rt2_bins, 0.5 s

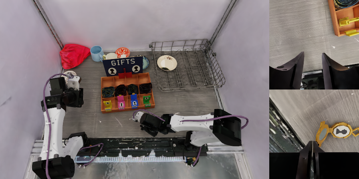R 82 -78 34, 20 36 -91, 87 -49 0, 0. L 210 318 195, 57 -10 -82, -17 -99 0, 33. Camera -167 -5 978, 50 1 -87, -1 -100 -2

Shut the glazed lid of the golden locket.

0 153 114 137 128 128 127 255 127 128 128 128 129 129 157
